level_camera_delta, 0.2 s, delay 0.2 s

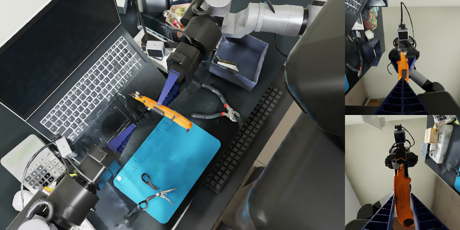R -27 686 268, -55 0 -84, 5 100 -3, 31. L -92 686 213, 54 1 84, 1 -100 0, 0. Camera 955, 0 94 33, 100 0 0

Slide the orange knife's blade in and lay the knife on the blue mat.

R499499500500500500469 L511498514500500500500
